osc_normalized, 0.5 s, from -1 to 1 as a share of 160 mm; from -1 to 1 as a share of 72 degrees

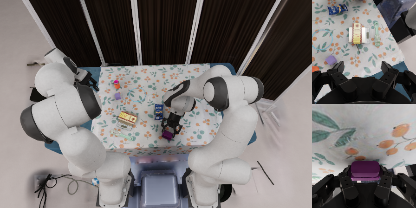R 276 -62 27, -62 32 -72, -44 -90 -1, 60. L 425 393 239, -15 -40 -91, -93 36 0, 85. Camera -185 10 1137, 53 1 -85, 1 -100 0

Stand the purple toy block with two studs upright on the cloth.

[0.313, -0.257, 0.256, -0.176, -0.357, 0.001, 0.54, 0.000, 0.000, 0.000, 0.000, 0.000, 0.000, -1.00]
